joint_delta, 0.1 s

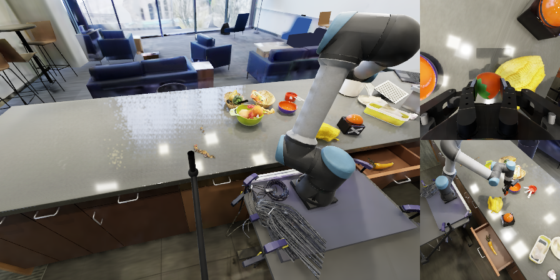R joints -227 -69 99 -120 -98 25, 475 -362 165, -11 -9 -99, -94 -31 13, 35. Camera -269 543 721, 71 -17 -68, -24 -97 0

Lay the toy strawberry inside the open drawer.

R357481557463525418465
